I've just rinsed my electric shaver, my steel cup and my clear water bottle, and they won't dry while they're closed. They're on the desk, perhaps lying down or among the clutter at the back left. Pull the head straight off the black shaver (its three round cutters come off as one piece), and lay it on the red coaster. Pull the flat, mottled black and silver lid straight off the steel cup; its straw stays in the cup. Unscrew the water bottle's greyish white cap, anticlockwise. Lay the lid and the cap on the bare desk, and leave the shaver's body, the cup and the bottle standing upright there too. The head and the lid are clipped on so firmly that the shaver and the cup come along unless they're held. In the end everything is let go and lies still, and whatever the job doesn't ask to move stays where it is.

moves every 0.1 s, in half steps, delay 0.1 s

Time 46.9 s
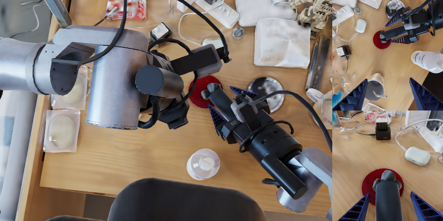C581 R530773304446548569579499562066e602698213 L505712293532594514539500408068e423664288

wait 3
R502502498490500494500
R503504495483502489500
R502496498480500484500
R501500494475498481500
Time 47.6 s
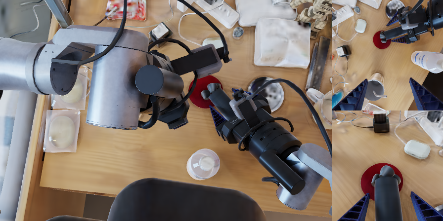C581 R532775303451558565580500561066e604695218 L505712293532594514539500408068e423664288

R501496496477498479500
R503498495475498479500
R501498496475498481500
R504496499477498479500
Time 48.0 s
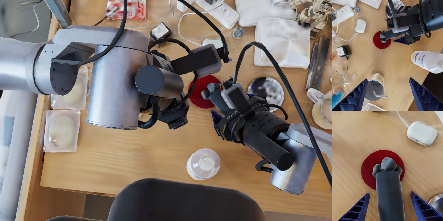C581 R533776301461577551580501560066e605685234 L505712293532594514539500408068e423664288

R501500496475500479500
R502500500475500481500
R504502501477500480500
R505502503480500482500
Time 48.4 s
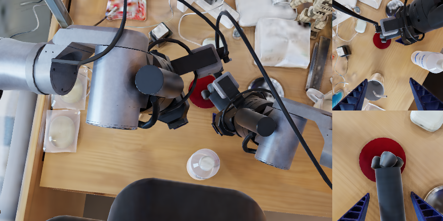C581 R534777299475591532580501559066e599680247 L505712293532594514539500408068e423664288

R502502502485500487500
R505502503487500489500
R503504497485500487500
R504504501485500487500
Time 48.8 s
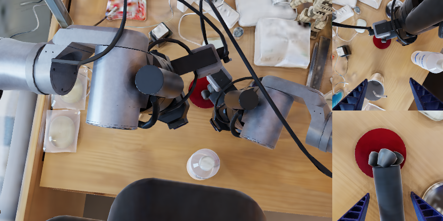C581 R535777298483596522580501559066e594679254 L505712293532594514539500408068e423664288

R504504499483500487500
R506504501482500485500
R504504501484500485500
R504504501484502485500
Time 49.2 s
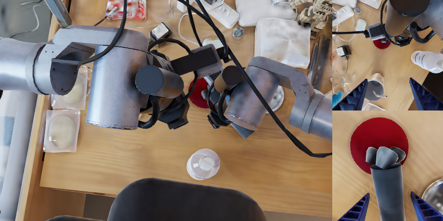C581 R536779296493599508581501559066e586679260 L505712293532594514539500408068e423664288

R504504499482502485500
R504504501483500487500
R503502503490500494500
R501500506
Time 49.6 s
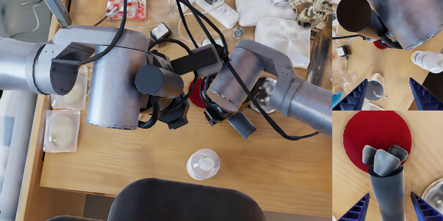C581 R537780295502600496581501559066e578680265 L505712293532594514539500408068e423664288

hold
hold
hold
R498498500502500500460
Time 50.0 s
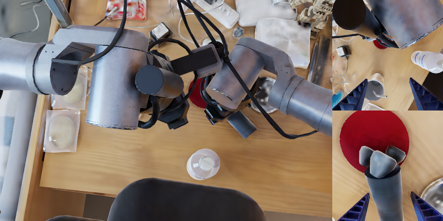C581 R537780296502600496581501559066e577680265 L505712293532594514539500408068e423664288

R498498500502500500460
R500498502500500500460
R502498502500500498463
R500498502500500500462
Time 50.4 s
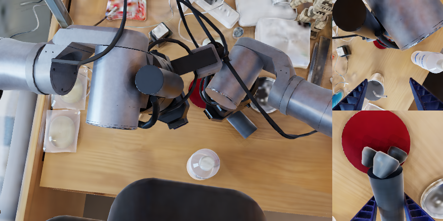C581 R537780296503600496581500559039e578680265 L505712293532594514539500408068e423664288

R498500500500500500462
R500490500514500509490
R502482498527500519490
R504478489528500523490
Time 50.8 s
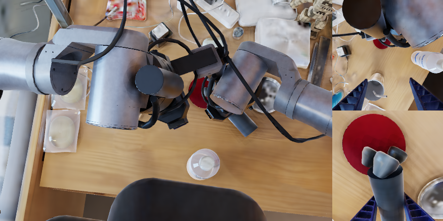C581 R538778297498600504581499558039e582679262 L505712293532594514539500408068e423664288

R497478486528500523490
R499478486529500522490
R500480484528498523490
R504480481528498523490
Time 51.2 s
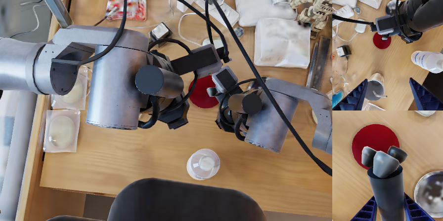C581 R538773296481594529582499558039e600676248 L505712293532594514539500408068e423664288

R504480483529500522490
R505482478528500523490
R507482478528500523490
R509484477528502523490
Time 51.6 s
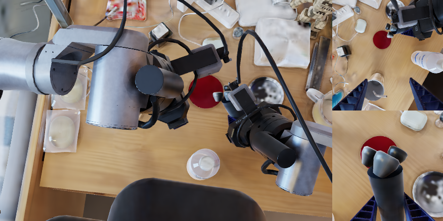C581 R540768294468582547582499558039e609676234 L505712293532594514539500408068e423664288

R509486475528502523490
R513490477527502521490
R515492476527502521490
R518494478525502519490
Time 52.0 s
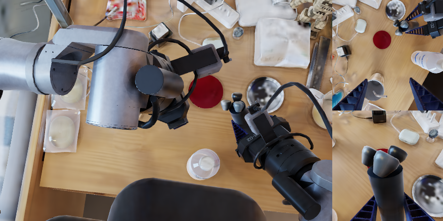C581 R541764290454560566582499558039e613680210 L505712293532594514539500408068e423664288

R518498480520504516490
R518500488517504513490
R516500488517504513490
R516498488517502511490
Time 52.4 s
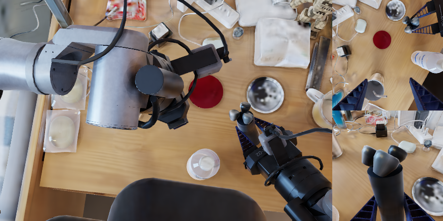C581 R543762287448544574582500558039e606689190 L505712293532594514539500408068e423664288

R518500488515504511490
R515500493512504510490
R513502493510502508490
R511500493511502506490
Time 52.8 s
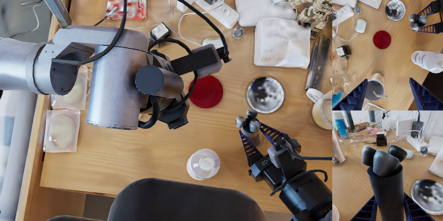C581 R544762285446532578582500557039e596696178 L505712293532594514539500408068e423664288

R510502492510502506490
R508502492508502508490
R509500494510502508490
R507500494510502506490
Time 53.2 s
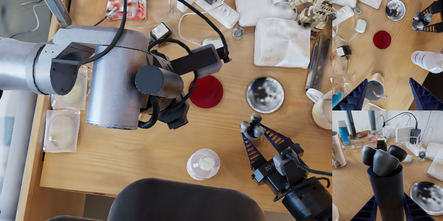C581 R546761284445523580582500557039e589700174 L505712293532594514539500408068e423664288

R509504494508502507490
R507504492508502508490
R507504492510502506490
R507502494510500506490
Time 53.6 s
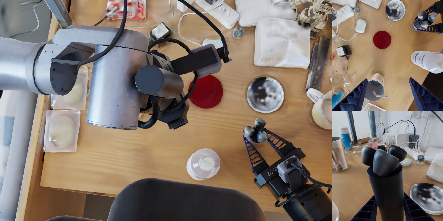C581 R546762282444515582583500556039e584704174 L505712293532594514539500408068e423664288

R509502494510500508490
R507502496512502508490
R506502499507502505490
hold
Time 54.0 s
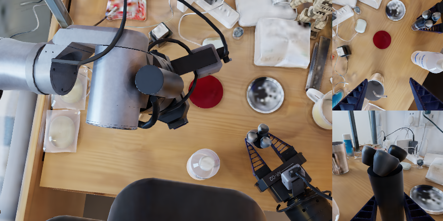C581 R548762281444507583583500556039e581706175 L505712293532594514539500408068e423664288

hold
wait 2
L520510498499502496500e511506502
L572536484498508490500e541516507
L627570464499516486500e578528509
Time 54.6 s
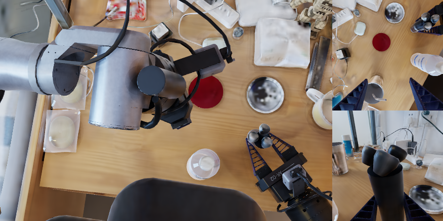C581 R548762281444507583583500556039e580707175 L512715292537592513537499407068e429666288

L653590443501524485500e604532506
L646598429506528489500e606530497
L615586429508526490500e590522490
L568558448505518495500e557514491
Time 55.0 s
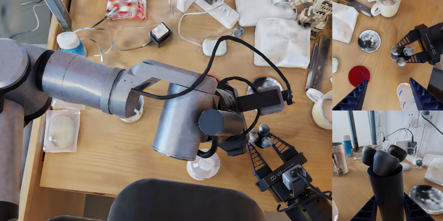C581 R548762281444506583583500556039e580707175 L543733279549587508518499402068e445671288

L522524481502506500500e521506495
L504506499
hold
hold
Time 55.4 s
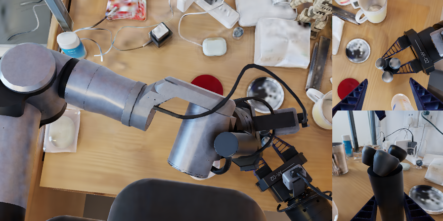C581 R548762281444506583583500556039e580707175 L546736276549587508516500401068e451672287

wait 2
L516526498e516500498
L544570503e543496492
L543580509e549494491
L516544515e523496495
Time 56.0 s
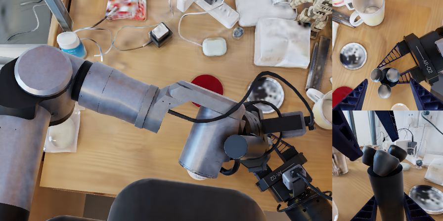C581 R548762281444506583583500556039e580707175 L552745276550586507515499401068e455672286

L502510508
hold
hold
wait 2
L500500500500500500460
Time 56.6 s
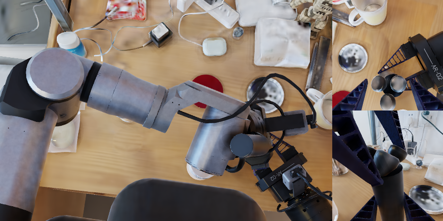C581 R548762281444506583583500556039e580707175 L553748278549587508516500401068e458672286

L500500500500500500460
L500500500500500500460
L500500500500500500460
L500492500500500500460
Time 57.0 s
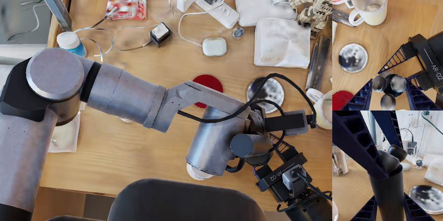C581 R548762281444506583583500556039e580707175 L553748278549587508516500401051e458671286

L500486500500500500460
L500466500
R502504500 L502448500
R506512499 L506460499
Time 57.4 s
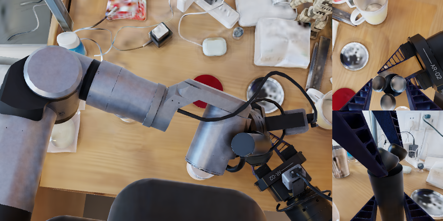C581 R547761281444505582583500557039e580707175 L552744278548587508516500401051e458670286

R503510495 L506482499
hold
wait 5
L483500526498502498490
L466502551495506497490
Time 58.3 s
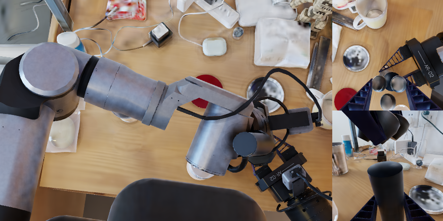C581 R548762281444506583583500556039e580707175 L552740279550587507514500401051e456667287

L475504543
L475512536
L468522542498504498490
L459530554496504499490
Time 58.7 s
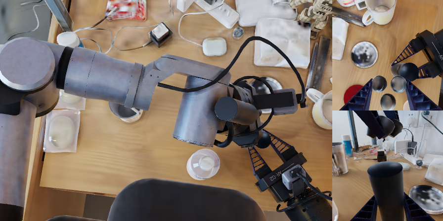C581 R548762281444506583583500556039e580707175 L545742288551586504511498401051e448668289

L461540548496504501490
L463548545498504500490
L464550541
L463556537500502502490
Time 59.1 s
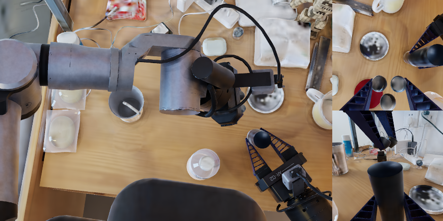C581 R548762281444506583583500556039e580707175 L538751298551586501507496400050e441672288

L468560530500506502490
L468562530500506502490
L480540519
L483542514500502502490
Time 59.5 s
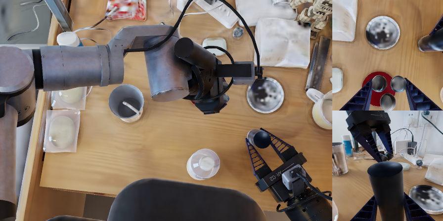C581 R548762281444506583583500556039e580707175 L532761304550586499504497400050e439677287

L483550516502506500490
L477554517502504502490
L484538512
L491532504
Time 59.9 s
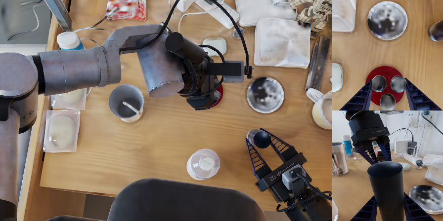C581 R548762281444506583583500556039e580707175 L529769307550586499500499400050e439681285

L493530504500502500490
L494528501
L497522503
L498518500
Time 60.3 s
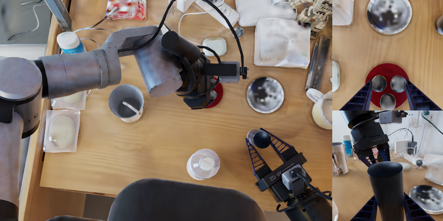C581 R548762281444506583583500556039e580707175 L528774308550586499499499400050e440684284

L496516501
L496516499500502502490
L496516499
L498514498
